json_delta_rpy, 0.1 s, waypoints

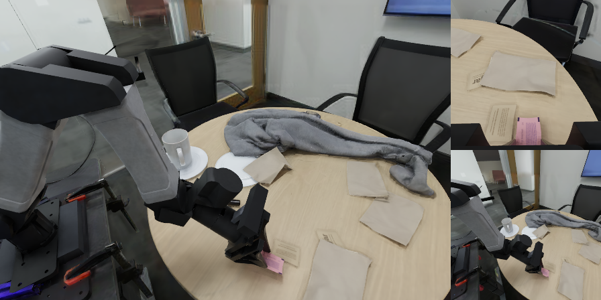R 391 -236 47, 55 -64 -54, -76 -64 -2, 31. Camera 239 -413 535, 35 70 -62, 86 -50 -8

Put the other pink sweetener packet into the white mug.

{"arm": {"position": {"x": -8.1, "y": 15.4, "z": 43.1}, "rotation": {"roll": 1.0, "pitch": 3.5, "yaw": 2.3}, "grip": 0.38}}
